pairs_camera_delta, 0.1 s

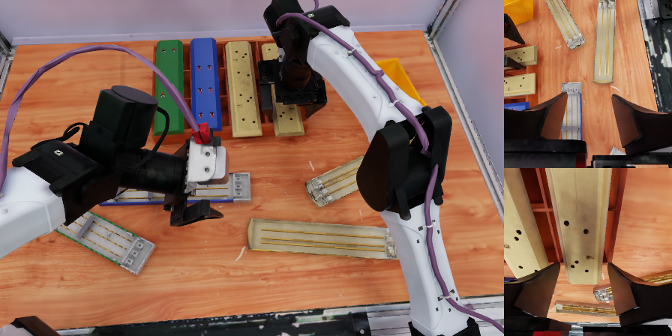R 79 -121 773, -5 21 98, 99 -8 7, 77. L -53 37 580, 84 18 50, 0 94 -34, 73. Camera 697, 2 -46 -89

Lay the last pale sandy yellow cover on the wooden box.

R: position x=+2 y=+6 z=-7 rotation rx=+0.1 ry=+0.5 rz=+0.2 grip=+1 | L: position x=+0 y=+0 z=+0 grip=+1
